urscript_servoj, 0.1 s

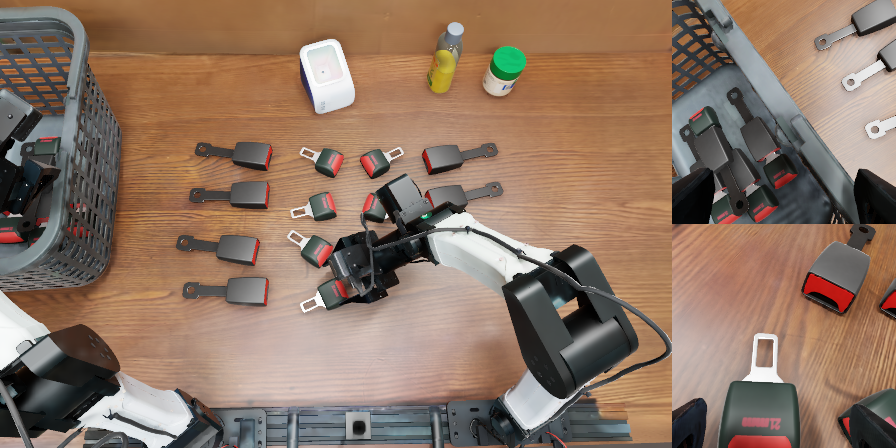R joints 27 106 56 -29 -52 -84, 237 24 65, -23 76 -60, 92 38 12, 68. L joints 40 105 124 -87 30 70, 352 428 319, 57 -18 -81, -54 -81 -20, 68. Camera 35 46 888, 35 -3 -94, -4 -100 1
servoj([0.4749, 1.8429, 0.9854, -0.5088, -0.9111, -1.4575]) # right
rq_move(78) # right
servoj([0.6908, 1.8376, 2.1718, -1.5197, 0.5204, 1.2173]) # left
rq_move(79) # left

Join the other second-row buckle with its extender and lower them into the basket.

servoj([0.6358, 1.6838, 2.0271, -1.4929, 0.6034, 1.3128]) # left
rq_move(75) # left
